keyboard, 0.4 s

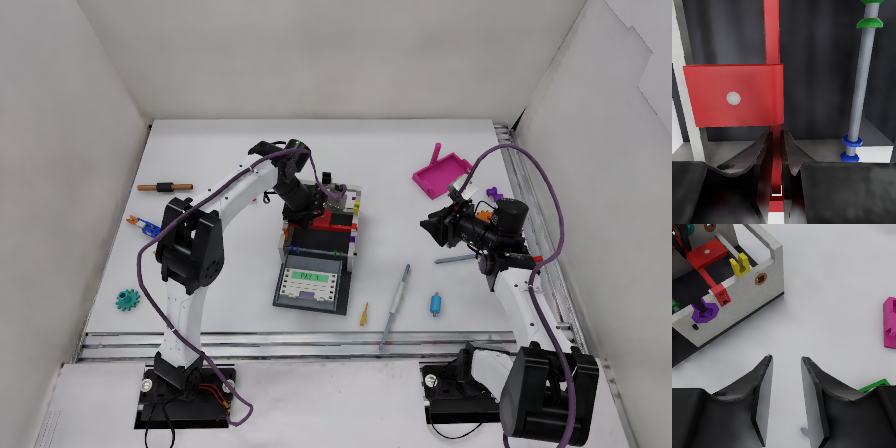R 207 767 487, -67 28 68, 71 1 70, 22. L -71 856 531, 47 88 -9, -14 -3 -99, 8. Camera 946, 0 85 53, 100 0 0

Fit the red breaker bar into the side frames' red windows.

L> a2 w2 x8
